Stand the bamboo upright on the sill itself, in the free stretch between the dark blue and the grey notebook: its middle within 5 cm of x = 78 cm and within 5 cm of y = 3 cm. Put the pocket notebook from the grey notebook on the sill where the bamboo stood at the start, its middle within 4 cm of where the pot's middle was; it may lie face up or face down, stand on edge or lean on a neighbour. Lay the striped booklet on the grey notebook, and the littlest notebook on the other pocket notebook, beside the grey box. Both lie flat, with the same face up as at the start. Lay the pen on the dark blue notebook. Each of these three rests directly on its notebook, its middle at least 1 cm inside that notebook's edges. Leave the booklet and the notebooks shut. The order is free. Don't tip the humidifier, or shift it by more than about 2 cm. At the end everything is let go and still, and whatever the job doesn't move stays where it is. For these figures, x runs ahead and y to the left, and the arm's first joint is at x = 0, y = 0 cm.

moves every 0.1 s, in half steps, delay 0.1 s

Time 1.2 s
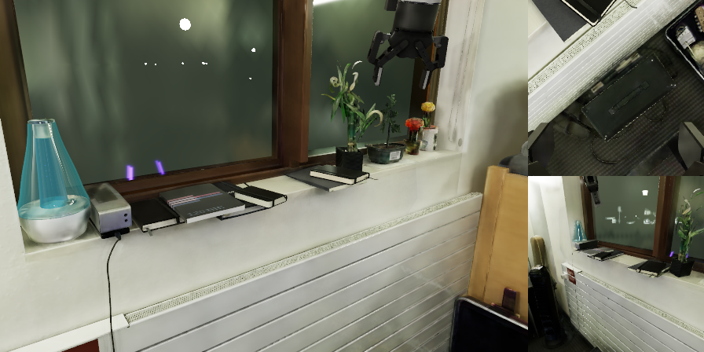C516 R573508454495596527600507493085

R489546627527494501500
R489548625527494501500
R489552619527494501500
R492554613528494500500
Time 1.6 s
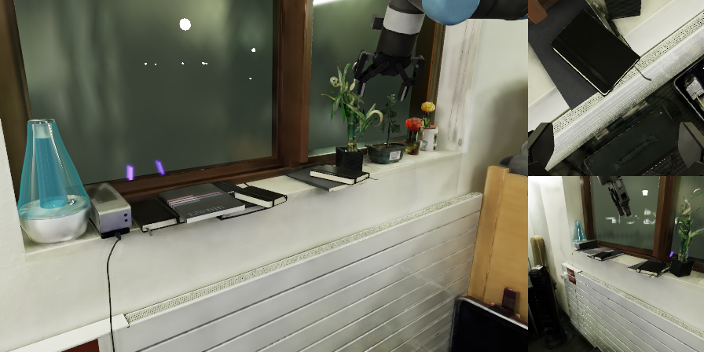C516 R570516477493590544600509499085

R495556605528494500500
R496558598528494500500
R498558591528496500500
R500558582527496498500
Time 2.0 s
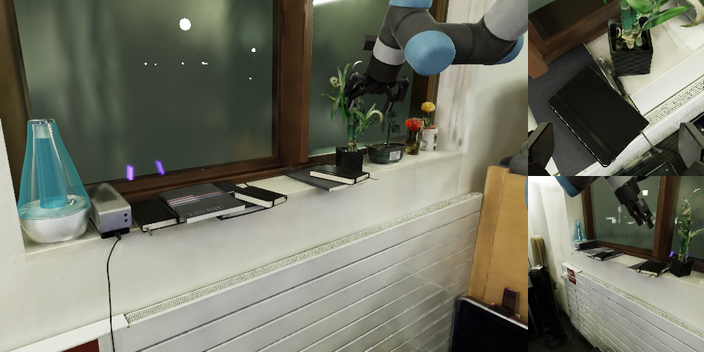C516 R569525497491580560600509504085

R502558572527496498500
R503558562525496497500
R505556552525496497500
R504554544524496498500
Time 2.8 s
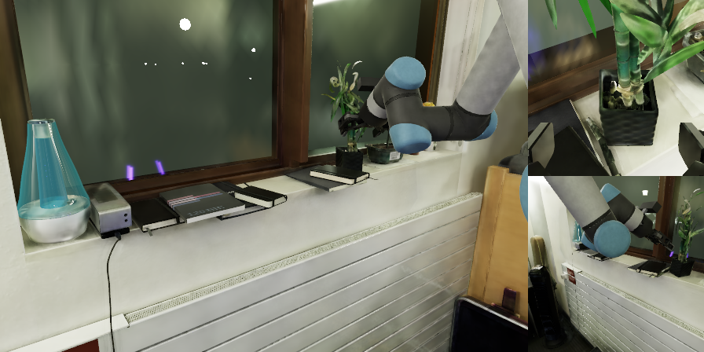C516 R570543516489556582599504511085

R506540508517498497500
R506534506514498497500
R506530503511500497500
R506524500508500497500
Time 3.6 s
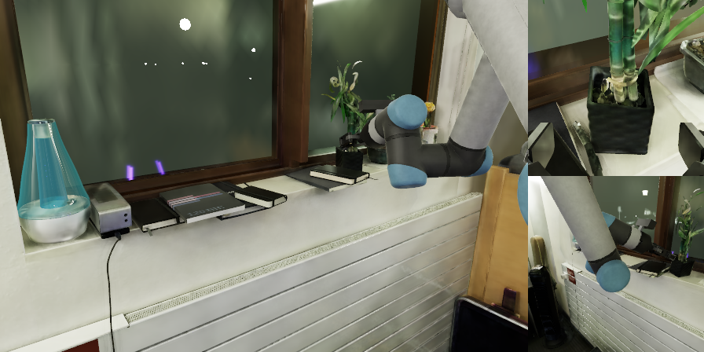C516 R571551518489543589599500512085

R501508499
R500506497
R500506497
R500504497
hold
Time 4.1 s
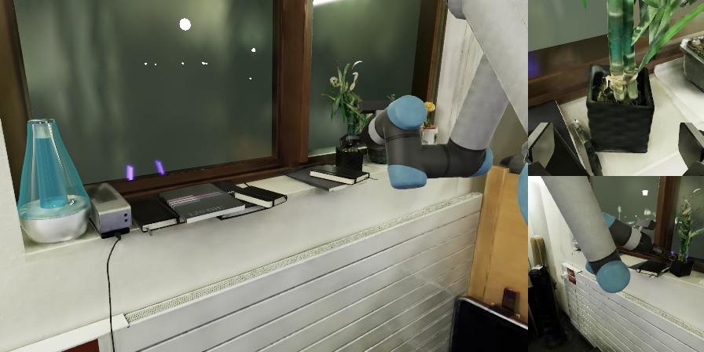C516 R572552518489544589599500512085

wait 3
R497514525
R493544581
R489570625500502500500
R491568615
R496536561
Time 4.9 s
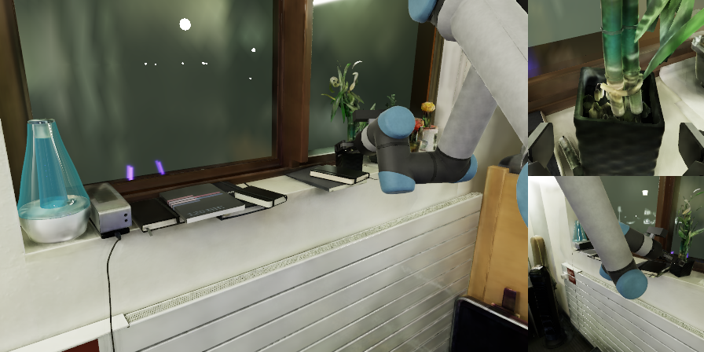C516 R570561532489544589599500512085

R499510518
hold
hold
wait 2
R500498500500500500460
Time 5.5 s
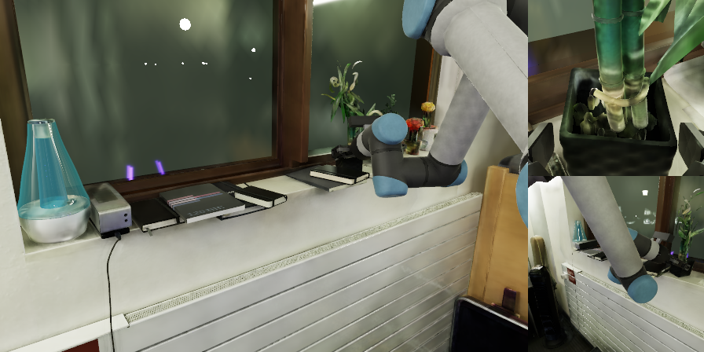C516 R570564537490544589599500511085

R500498500500500500460
R500498500500500500460
R500498500500500500460
R500498500500500500460
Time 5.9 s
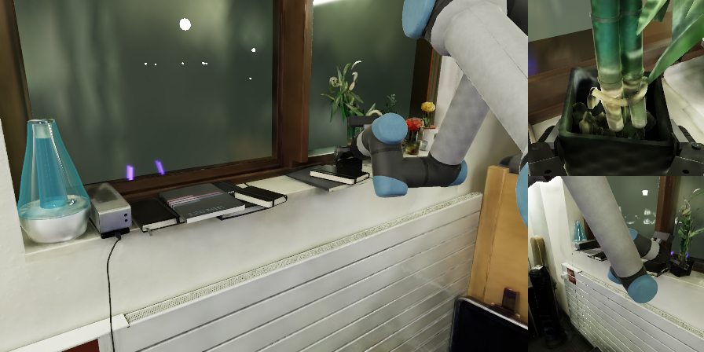C516 R570564537490544589599500511061

R500498500500500500460
R500498500500500500460
hold
hold
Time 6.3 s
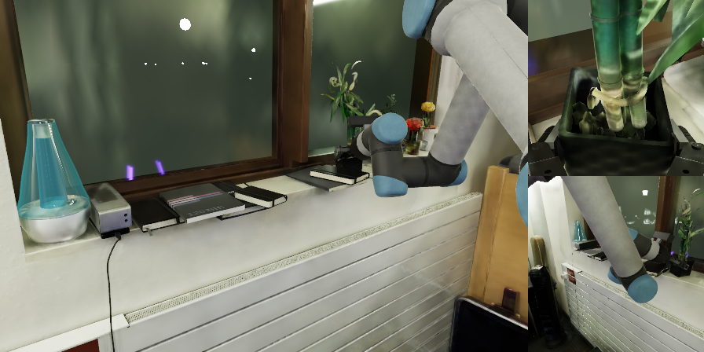C516 R570564537490544589599500511061

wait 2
R499468496
R497436492
R490408462500494500490
R483406435500488500490
R477408410500484500490
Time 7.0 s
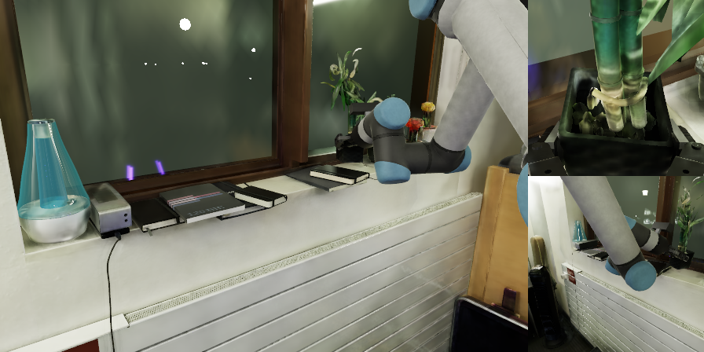C516 R569553533488545589599500513061

R475410408501482501490
R474416407501482501490
R474418410500482500490
R486450444501490499490
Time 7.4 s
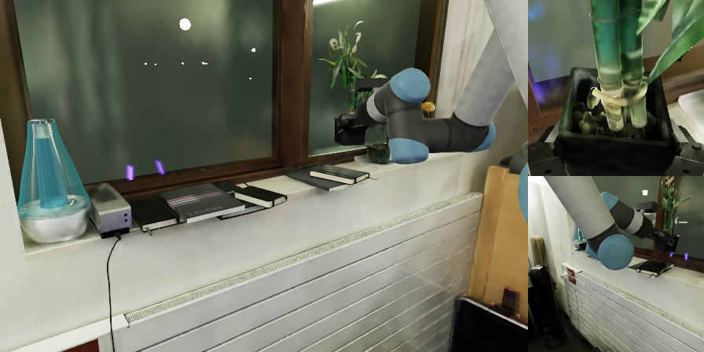C516 R565537516478544587597501524061

R494478477
hold
hold
hold
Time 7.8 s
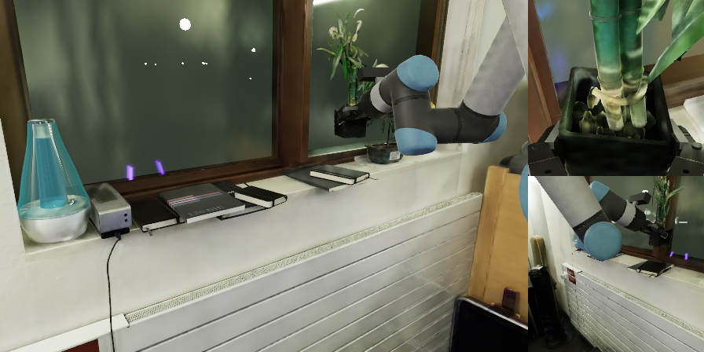C516 R563532511476544586596500527061

R465516496500494500490
R384554481500480500490
R286602452500462500490
R229638418500452500490
R319596436500468500490
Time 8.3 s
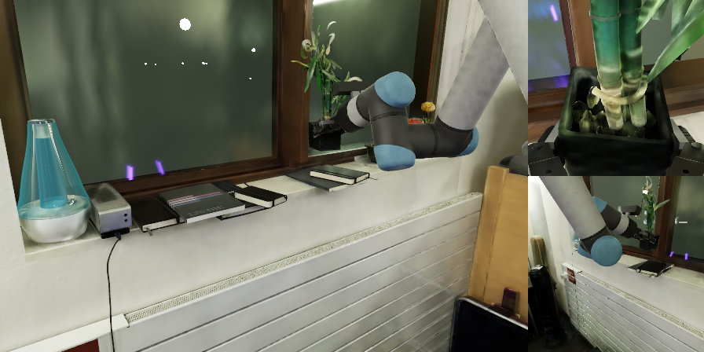C516 R539543506463544582591500541061

R347586430500472500490
R394560445500480500490
R412552452500482500490
R477516486
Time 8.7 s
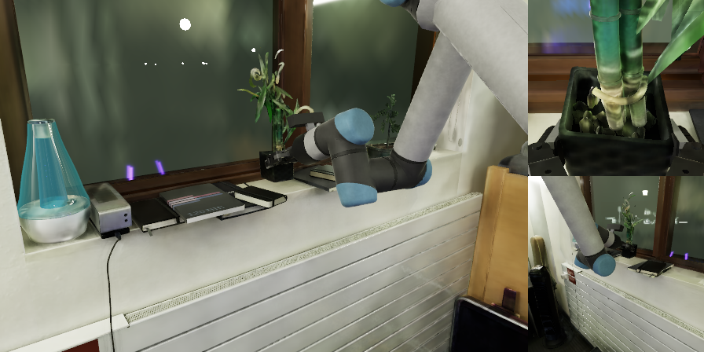C516 R511559494449544574582500557061

hold
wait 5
R500502503
R499506504
R497508506
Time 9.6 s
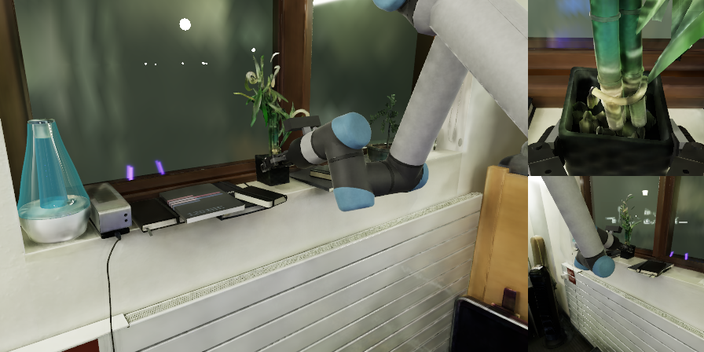C516 R509560493448544573582500558061

R496508504
R497506503
R497506503
R499504504
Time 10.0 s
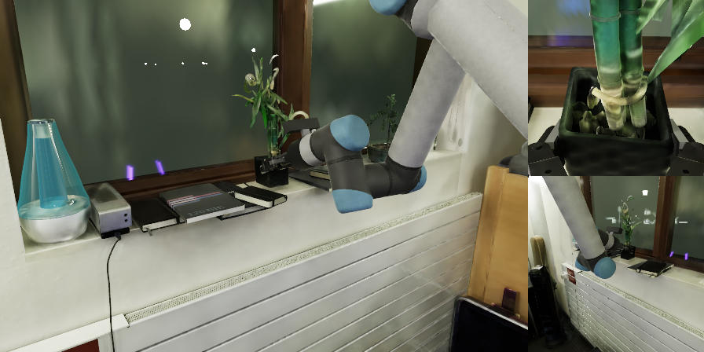C516 R509561494448544573582500558061

R499504504
R497504503
R499506501
R497506503
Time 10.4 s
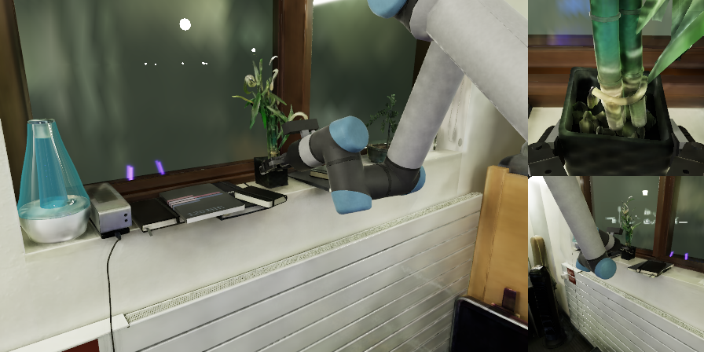C516 R508562494448544573582500558061

R500506503
R499506504
R500506503
R497506503
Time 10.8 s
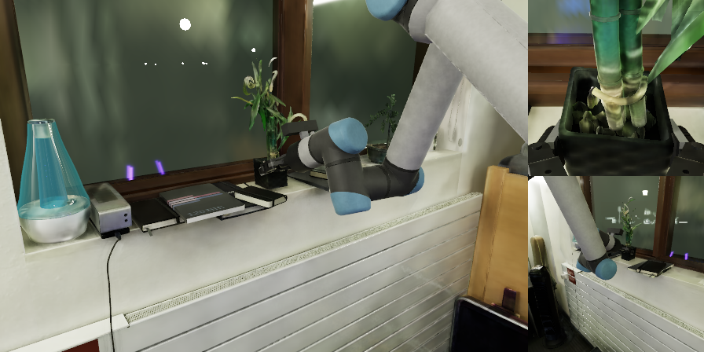C516 R508563495448544573582500558061

R499506501
R499504501
hold
hold
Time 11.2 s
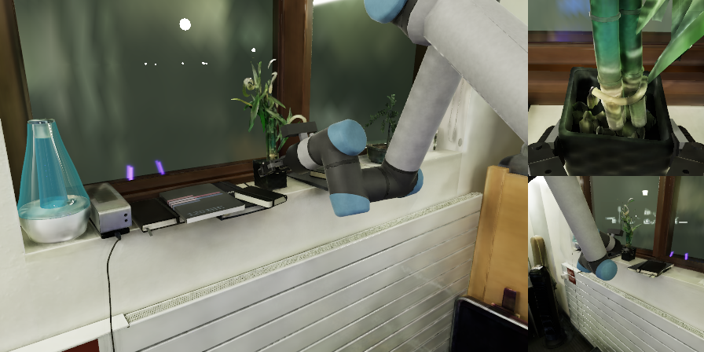C516 R508564495448544573582500558061

hold
hold
R500500500500500500524
R500500500500500500524
R500500500500500500524
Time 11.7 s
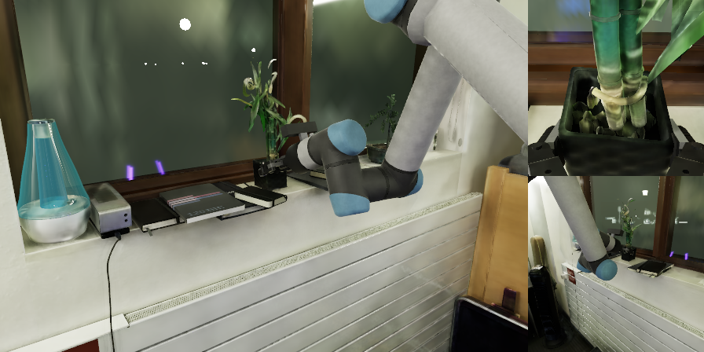C516 R508564495448544573582500558064

R500500500500500500517
R513484484
R524466467
R541442445499502501500
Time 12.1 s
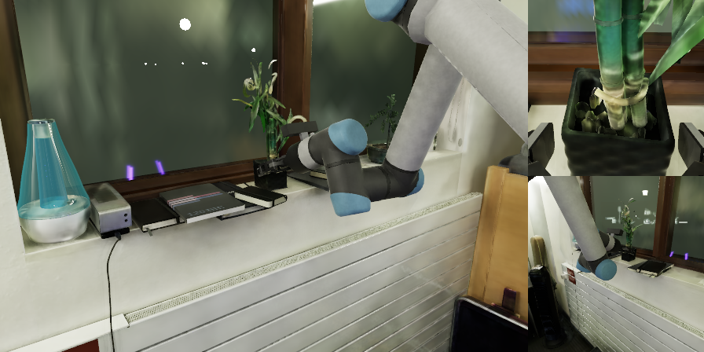C516 R509562494448544573582500558084

R549428436499502504500
R559422435493508513500
R561424442489512523500
R539452466490510518500
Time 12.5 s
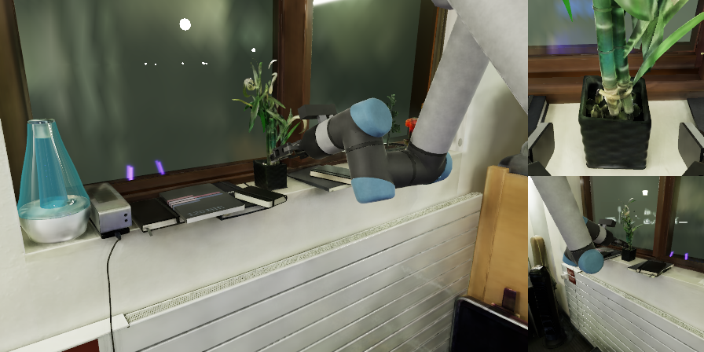C516 R518550483448543574583505555084

R517478486497504509500
hold
hold
hold
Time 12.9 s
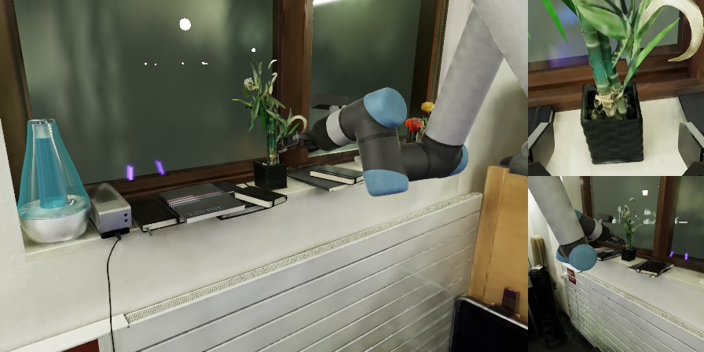C516 R521546480448542574584512552084

hold
R506502500499502501500
R517506503493506507500
R533514507486510517500
R550522510479514527500
R562528511475520534500
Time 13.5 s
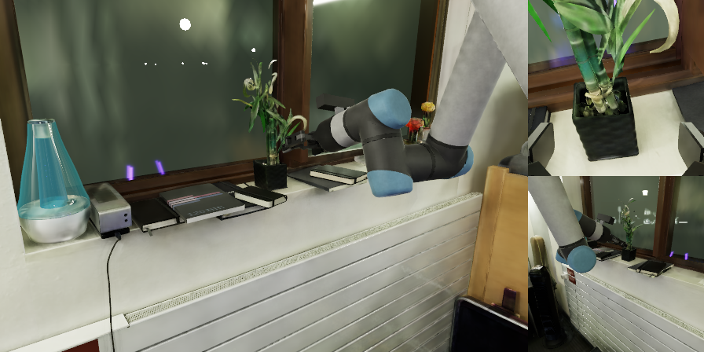C516 R525547481448543574586520548084

R574532511471524541500
R582534508466528545500
R589536507464528551500
R591534502461530554500
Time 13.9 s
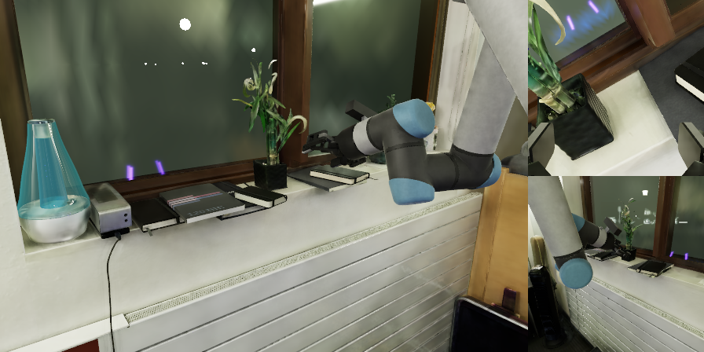C516 R538552483449543574582550528084

R592532498461532557500
R589528492461532557500
R583526490464530554500
R576522488465528553500
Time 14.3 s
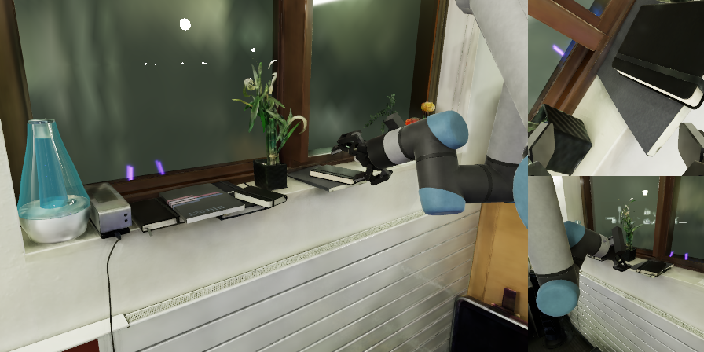C516 R555557483448543574561579498084

R568518485469526548500
R559514486472524543500
R547510487478520534500
R535508490482514527500
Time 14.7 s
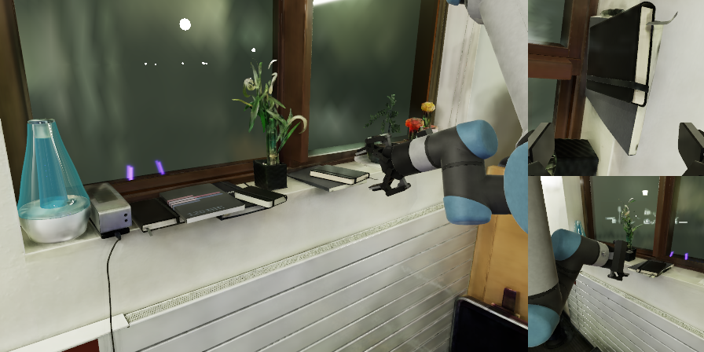C516 R567560480448541575534590474084

R521506493489508517500
R510504496494504509500
R501504499
hold
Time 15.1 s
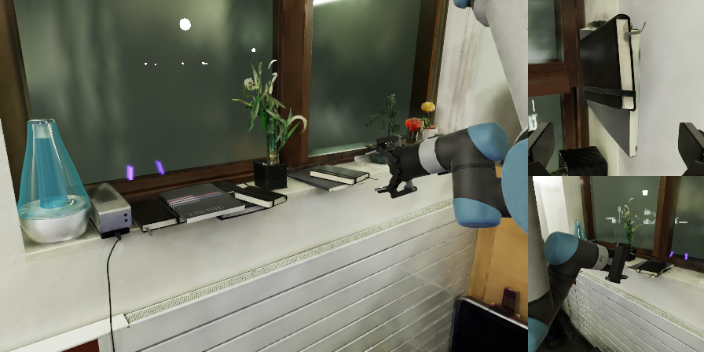C516 R570560480447541575523591467084

R500504497
hold
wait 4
R485480533490502493500
R466458565480506486500
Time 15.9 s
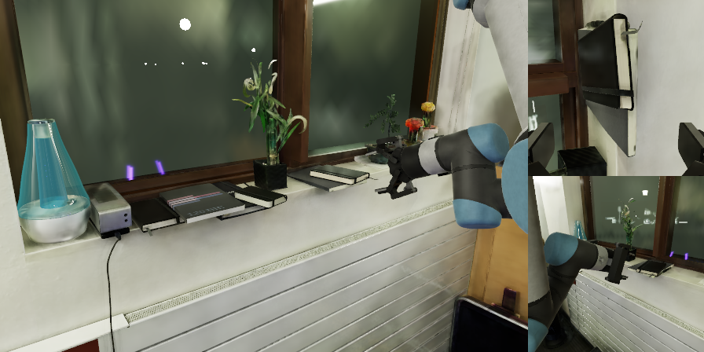C516 R570561480448541575523591466084

R465456567480506486500
R476474544487506490500
R486490528493504496500
R485486530494502494500
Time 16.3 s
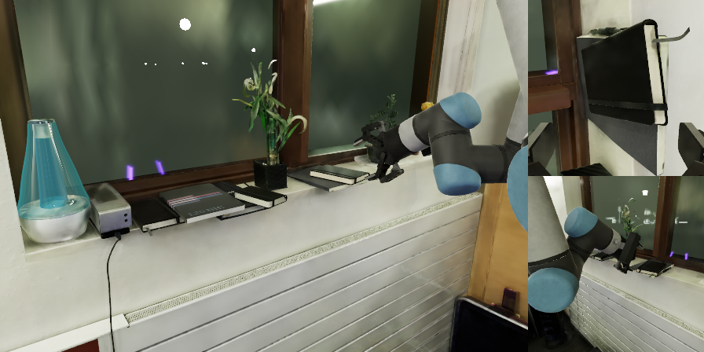C516 R565556489454553571528585455084

R486486531494502494500
R486484531494502494500
R486486531493504496500
R486486528494502497500
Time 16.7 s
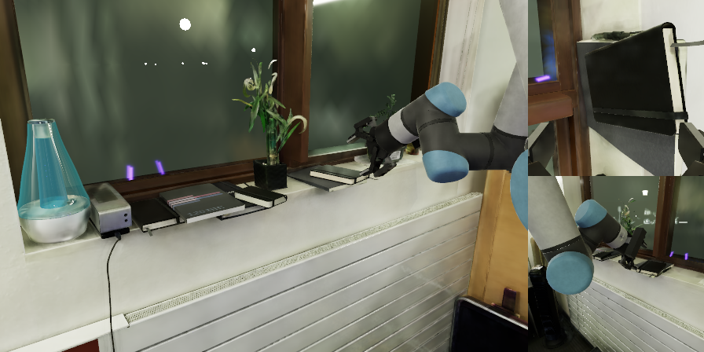C516 R563554494457558569530582451084

R486490528494502497500
R485492530496502496500
R483494531496504496500
R483496531496504496500
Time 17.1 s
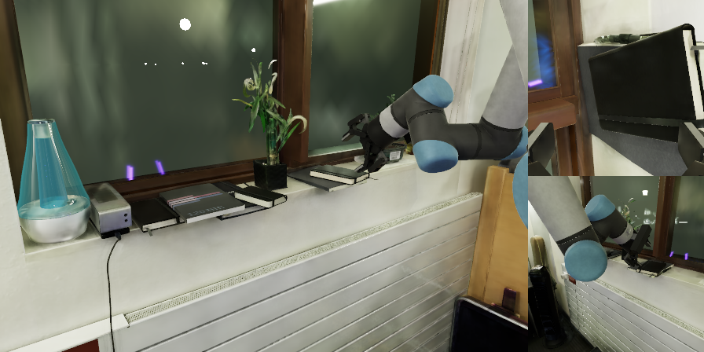C516 R560554499459562567531579447084

R485498530494504497500
R485500530494502497500
R485500530494502497500
R486502528496502496500
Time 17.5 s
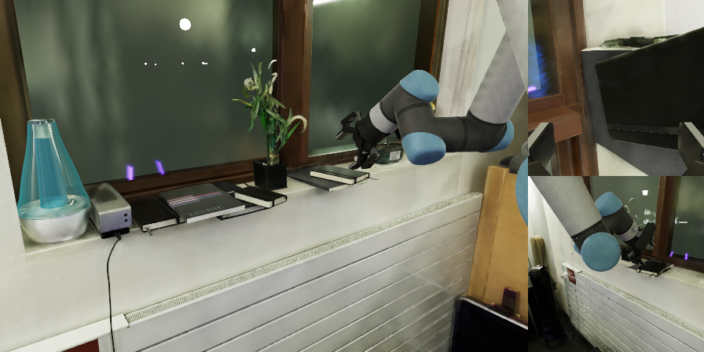C516 R558554505462565566531576443084

R486502528494504497500
R485504530494504497500
R483504531494502497500
R485506530496502496500
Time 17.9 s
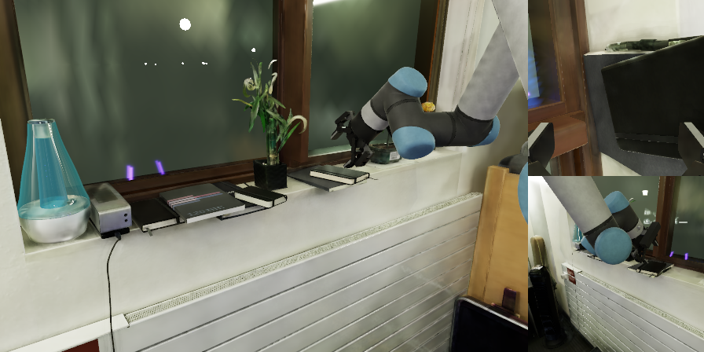C516 R555555510464568564532574440084

R485504530494502497500
R483504528494504497500
R485504527494502497500
R487504524496502496500
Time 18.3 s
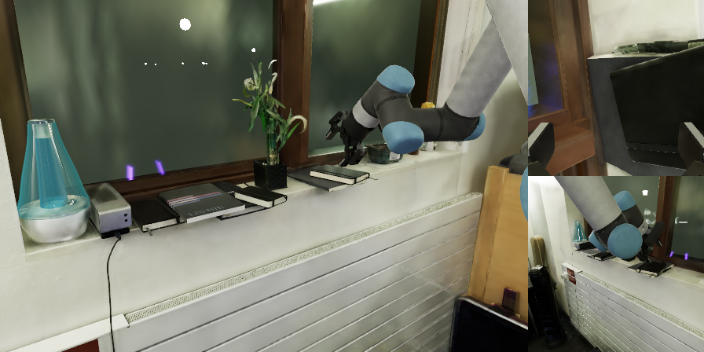C516 R552556515467570563532571437084

R490502518
R490502518496502499500
R490504516
R490502518496502499500
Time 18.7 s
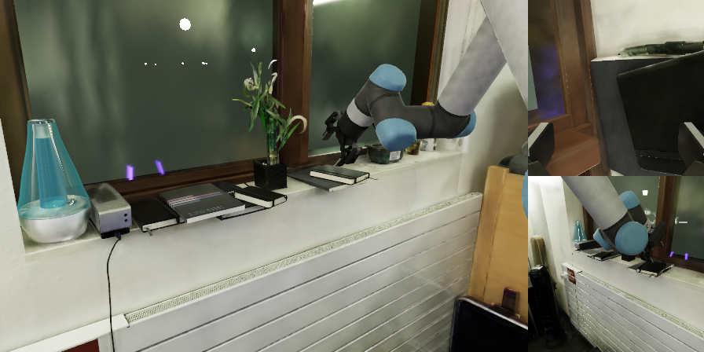C516 R551556518468572561532569435084

R490502516
R492502514497502497500
R493502513
R493500513497502497500
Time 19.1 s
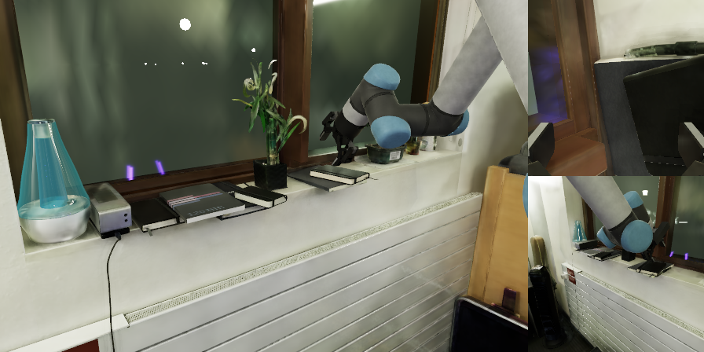C516 R549557521470574560532568434084

R494500511
R493502510
R494502509
R494500509497500500500
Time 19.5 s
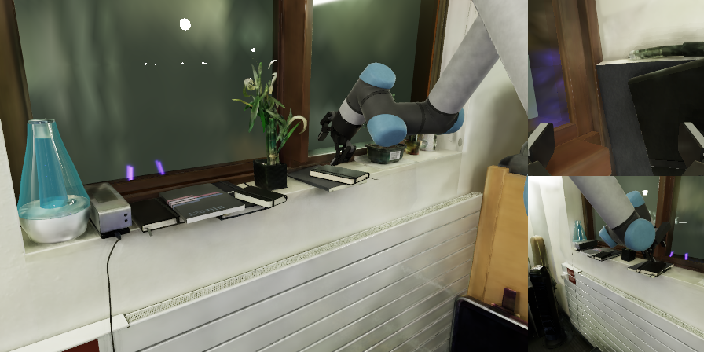C516 R549557523471575560532567433084

R496500507
R496500507
R496500507499502499500
R496500507
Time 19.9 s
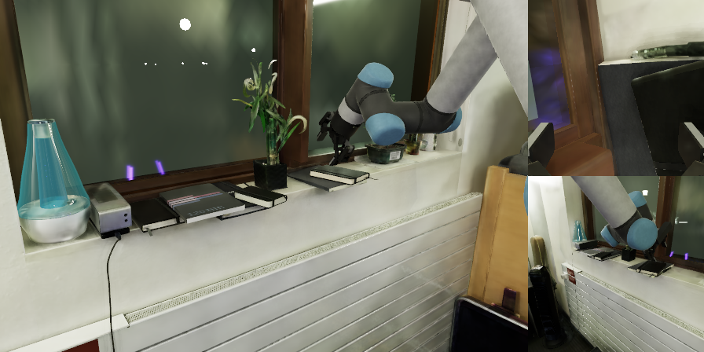C516 R548557524471575559532566432084

R494500506
R494500506
R494500506
R497500506
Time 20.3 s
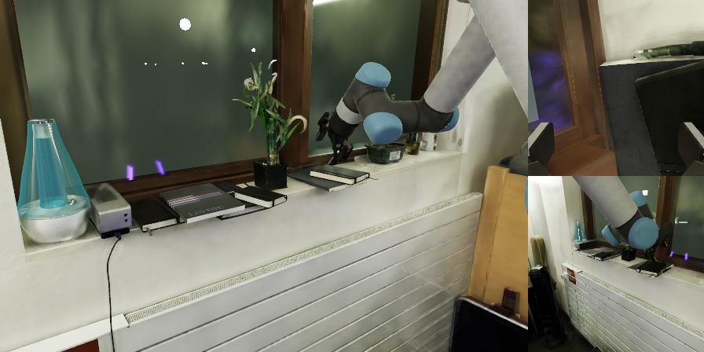C516 R547558525472576559532565431084

R497500506
R497500506499500499500
R496500507
R496500507
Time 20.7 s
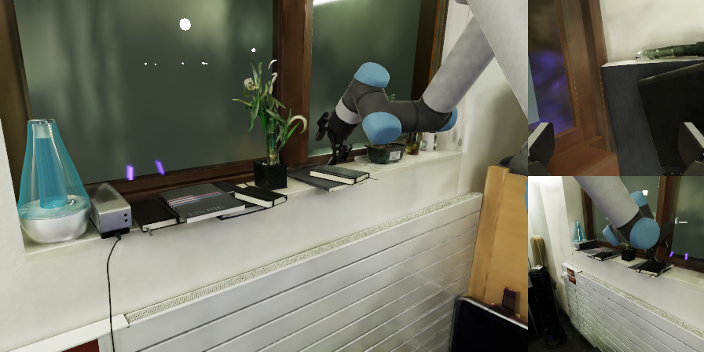C516 R547558526472576559532565431084

R496500504
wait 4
R500502500
hold
R500504500
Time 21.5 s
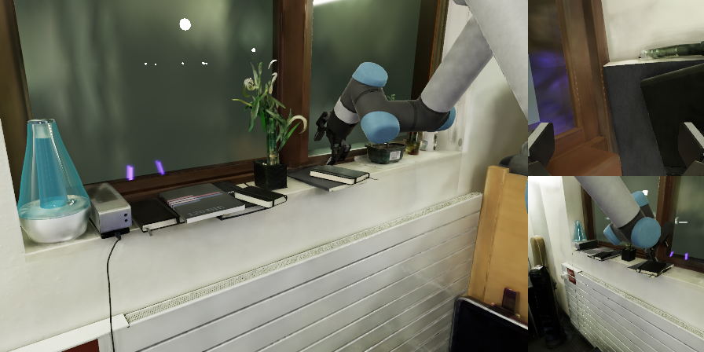C516 R547558526472576558532565431084

R500506500
R501506501
R501506501
R500504500
